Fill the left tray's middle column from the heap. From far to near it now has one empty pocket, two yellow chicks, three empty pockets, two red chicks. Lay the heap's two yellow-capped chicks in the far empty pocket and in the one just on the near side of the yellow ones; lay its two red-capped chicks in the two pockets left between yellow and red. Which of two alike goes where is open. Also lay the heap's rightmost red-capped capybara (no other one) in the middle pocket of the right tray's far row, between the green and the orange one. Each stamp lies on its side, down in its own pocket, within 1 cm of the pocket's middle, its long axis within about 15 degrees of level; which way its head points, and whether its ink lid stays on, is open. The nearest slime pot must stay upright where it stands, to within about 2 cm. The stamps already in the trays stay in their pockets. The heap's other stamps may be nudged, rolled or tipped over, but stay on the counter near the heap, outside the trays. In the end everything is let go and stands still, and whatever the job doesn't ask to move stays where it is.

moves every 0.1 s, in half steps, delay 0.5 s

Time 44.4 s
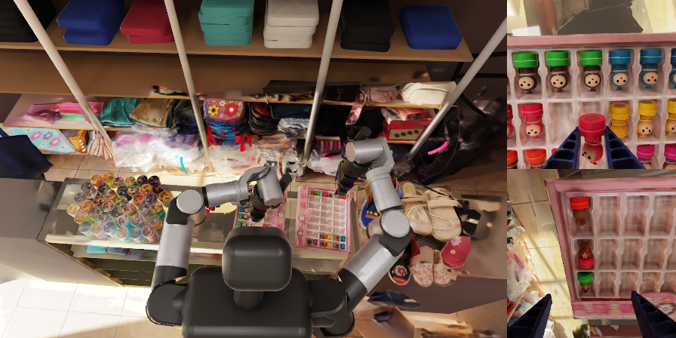C558 R579778404492599507483506402069e594715335 L496792381477597509514494599022e449718353

L498508502
L500504500500500500514
L500504500500500500507
hold
hold
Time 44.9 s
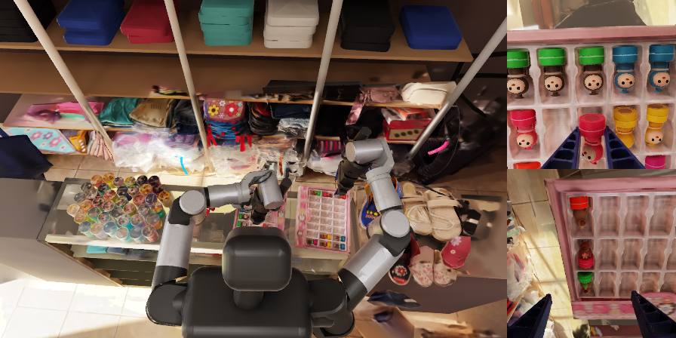C558 R579778404492599507483506402069e594715335 L496798381477597509514494599022e450718353

hold
hold
hold
L500484500
L500466500
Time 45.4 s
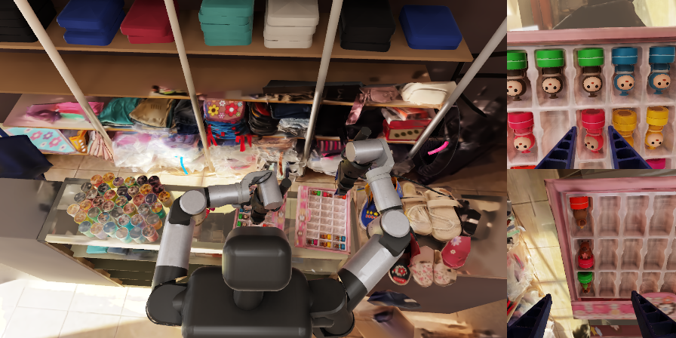C558 R579778404492599507483506402069e594715335 L496798381477597509514494599028e450718353

L481446509498486498504
L463438516496472498500e474452498
L473460514500480498500e484464499
L491486509502494500500
hold
hold
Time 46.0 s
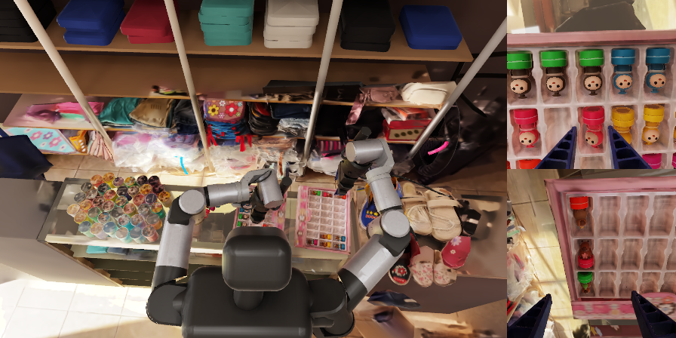C558 R579778404492599507483506402069e594715335 L495793381476597507511496599029e449716353

hold
hold
L488500503500490500500e492500501
L457502517496464498500e470502504
L414506530494432496500e442506504
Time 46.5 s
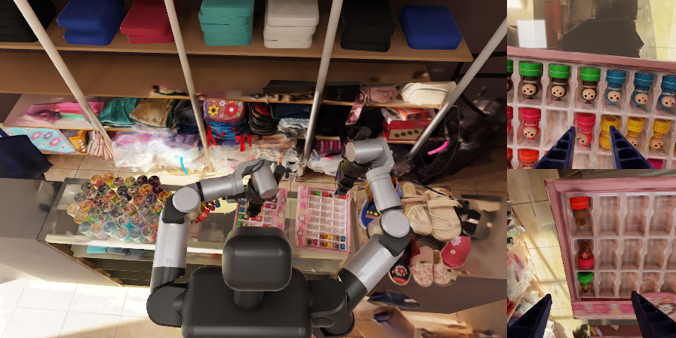C558 R579778404492599507483506402069e594715335 L491788383477597504501496600031e445711353

L379510540492406495500e418508503
L361514535490392495500e408510498
L354514529490390497500e406510492
L364512519490400497500e415510486
L391508511492420499500e433508486
L431504506494450500500e461506489
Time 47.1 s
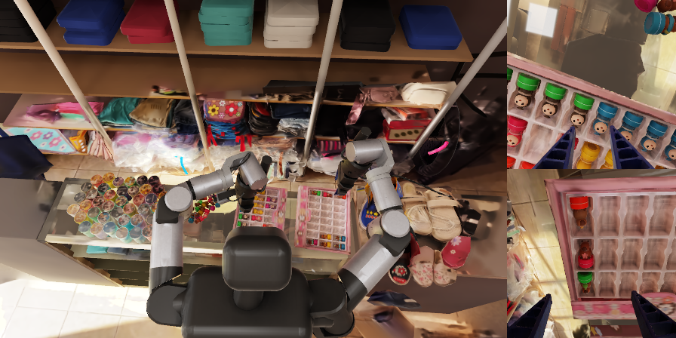C558 R579778404492599507483506402069e594715335 L476789388481598491458500591031e436712353

L474502502498480500500e486502497
L496500502
hold
hold
hold
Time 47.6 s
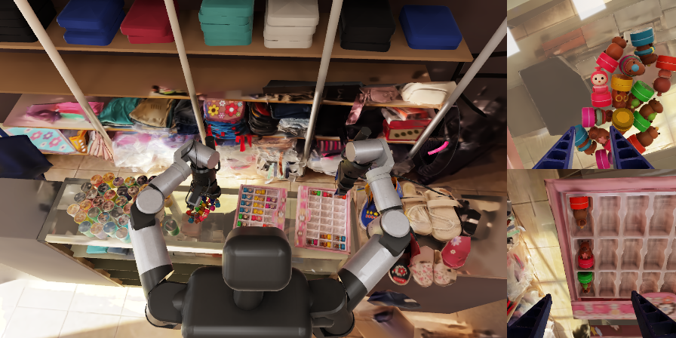C558 R579778404492599507483506402069e594715335 L446791392497596473406507534031e418714351

L504508496
L506516494500502500500
L505520492
L505520492
L505520490
L503522492500502500500
L499526492
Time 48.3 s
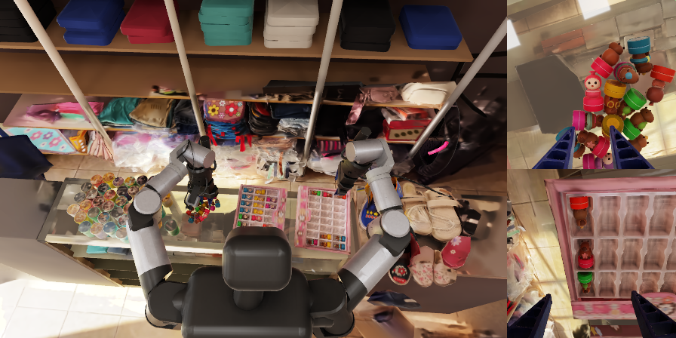C558 R579778404492599507483506402069e594715335 L446793391498596474406507532031e417715351

L497528492
L497522492
L496518494
L498516496e502498500
L498514498e504498500
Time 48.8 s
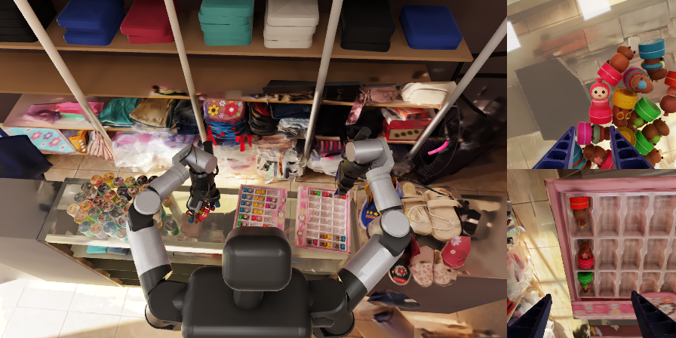C558 R579778404492599507483506402069e594715335 L448798390498596474406507533031e416716351

L496506500
L498502500500502500481
L498502500500502500481
L498502500500500500489
L498502500500500500492
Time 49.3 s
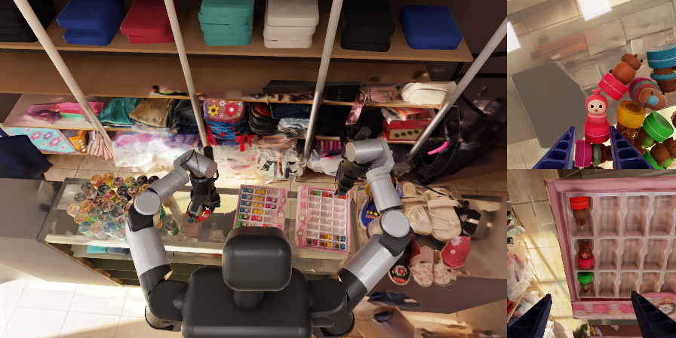C558 R579778404492599507483506402069e594715335 L447803388498596473406507533031e415718351

L498502500500500500492
L500502500500500500492
L500490500
L500478500
L500462500
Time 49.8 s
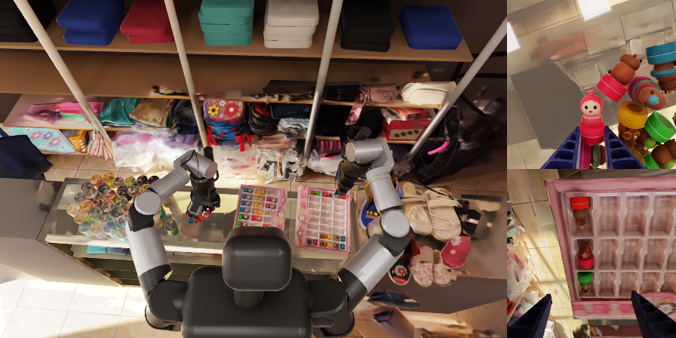C558 R579778404492599507483506402069e594715335 L447803388498596473406507534022e415717351

L504454502
L522446499502514500490
L542440497502528500490
L534462498502520500490
L514486501500506500490
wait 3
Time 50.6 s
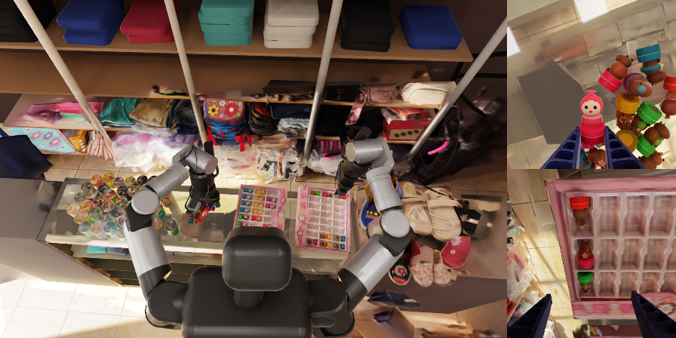C558 R579778404492599507483506402069e594715335 L450791387494596474410506543022e416713350

hold
L522500495502516500490e512502503
L575506485504560502490e549508513
L642510467508608503490e597516520
L688508448510634503490e625522516
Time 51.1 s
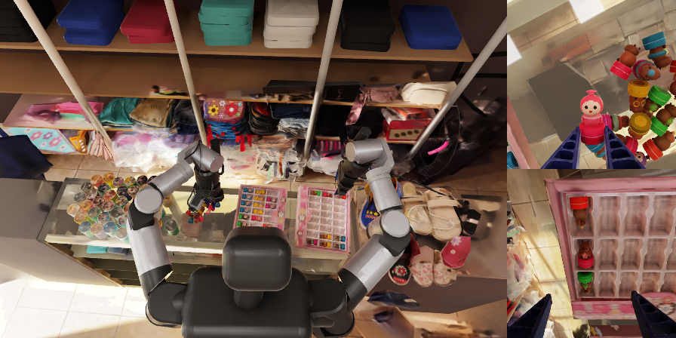C558 R579778404492599507483506402069e594715335 L452790388494596474411506545022e421712352

L697500433512638503490e632524505
L673494429512618501490e615520493
L612492449508576501490e573512491
L544496477504528500490e528504496
L508498499
hold
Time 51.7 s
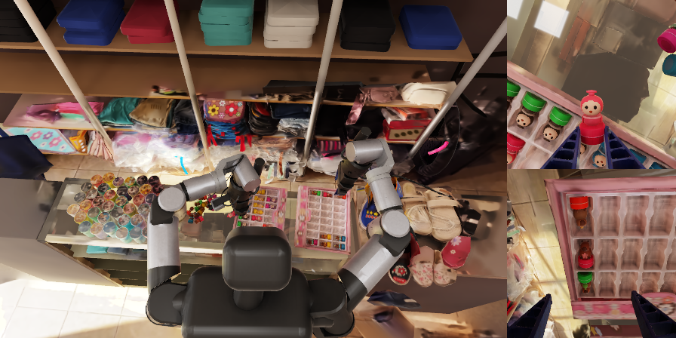C558 R579778404492599507483506402069e594715335 L487792378476597498484498599021e438715354

hold
hold
hold
L500510502500498498490
L500522502500496498490
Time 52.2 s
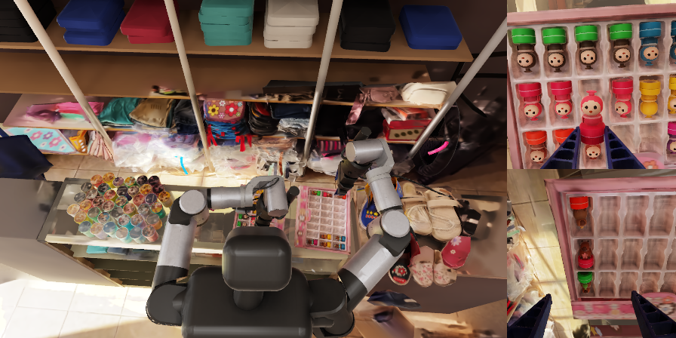C558 R579778404492599507483506402070e594715335 L501791372476597509517494598021e451718353

L496530502498494500490
L498520500e504486498
L498518500e504480498
L496518506
L496516500
L500510498
L500506500500500500514
L500504500500500500506
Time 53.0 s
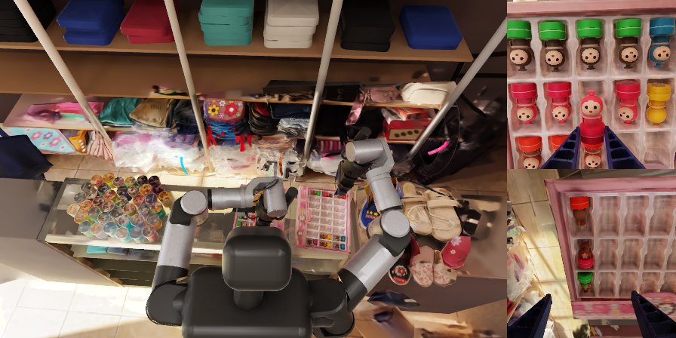C558 R579778404492599507483506402070e594715335 L501796372477597508514495599021e452718353

hold
hold
hold
hold
hold
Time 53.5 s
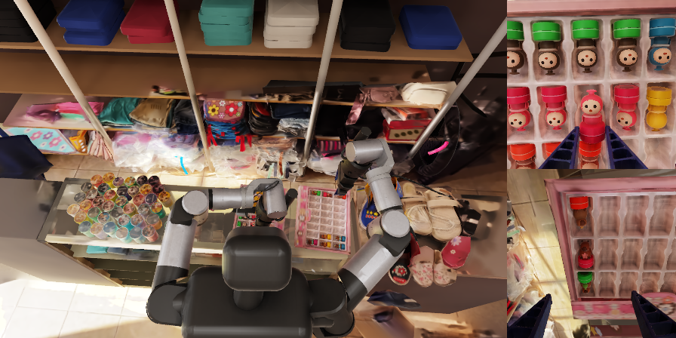C558 R579778404492599507483506402070e594715335 L501798373477597509514494599029e452717353

L500484500
L500466500
L494438494500500500523e490446495
L487424485500502500523e482434495
L481416485504502500534
L477414478502500500522
L489448487500502500512
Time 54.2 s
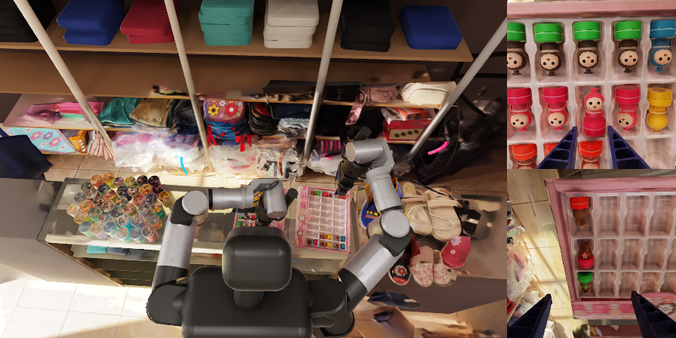C558 R579778404492599507483506402070e594715335 L500796373477597508513495599027e451715353

L498484498
hold
hold
hold
hold
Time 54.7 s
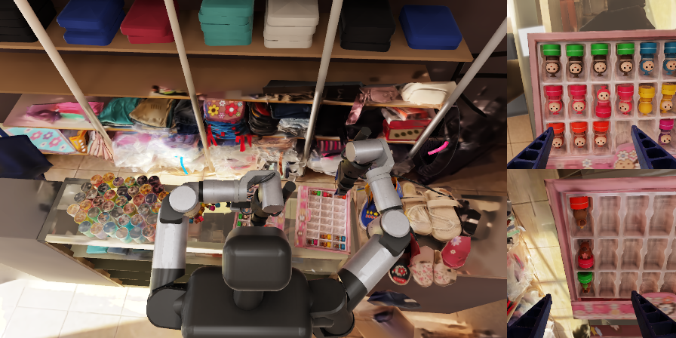C558 R579778404492599507483506402070e594715335 L496777369477597509514494599069e447704352

hold
hold
hold
hold
hold
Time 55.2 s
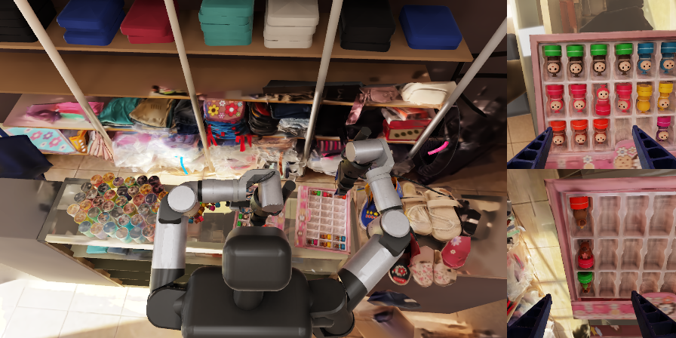C558 R579778404492599507483506402070e594715335 L496777369477597509514495599069e447703351

hold
hold
hold
hold
hold
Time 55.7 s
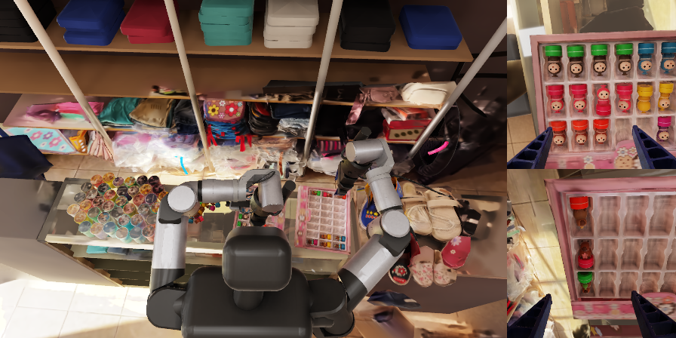C558 R579778404492599507483506402070e594715335 L496777369477597509514495599069e447703351

done
